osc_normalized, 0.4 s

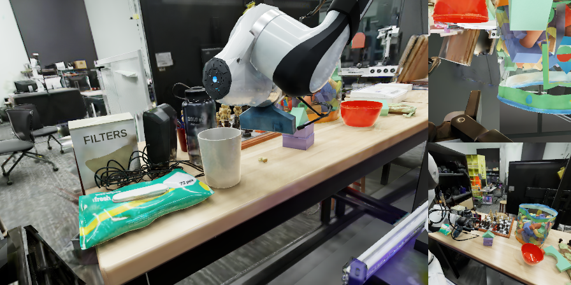R 385 72 178, 30 -93 -20, 95 31 0, 88. Camera -64 609 271, 81 -49 -32, -54 -84 -8

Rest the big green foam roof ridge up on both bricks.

done
